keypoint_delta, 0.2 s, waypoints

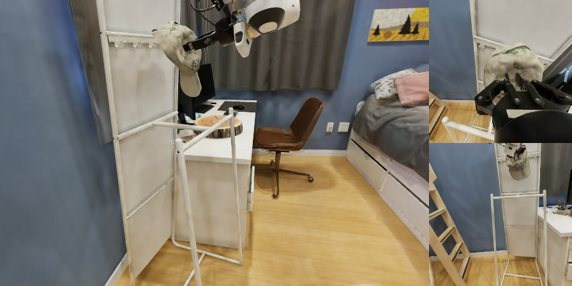R -86 -23 789, -90 27 34, 27 -25 93, 26. Camera 519, -1 39 92, 100 2 0

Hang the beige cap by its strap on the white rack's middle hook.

R502501498509484539500505490
